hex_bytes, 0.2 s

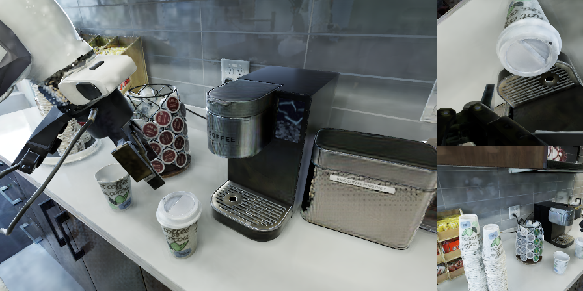R -119 253 368, 41 90 15, -34 0 94, 87. Camera 474, -1 48 88, 100 2 0

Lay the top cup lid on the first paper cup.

7FE802805800800800002
